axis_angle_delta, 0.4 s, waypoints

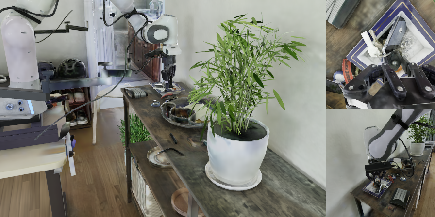R 665 91 40, 1 -2 -100, 70 71 -1, 33. Camera 120 -1325 553, 31 86 -39, 94 -34 1

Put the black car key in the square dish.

position: -0.2 0.4 0.7; rotation: 0.74 0.55 -0.38 1.1; gripper: 4.8
